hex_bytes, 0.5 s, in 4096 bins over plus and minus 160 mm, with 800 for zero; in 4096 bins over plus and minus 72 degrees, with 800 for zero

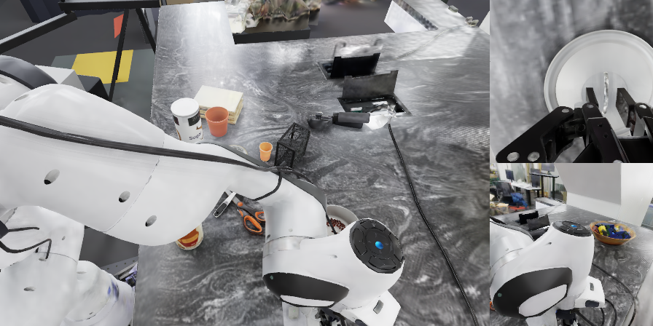R 162 676 140, 0 100 0, 0 0 100, 26. Camera 697, 0 78 63, 100 0 0

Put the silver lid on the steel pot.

7FD8057FC800800800B59
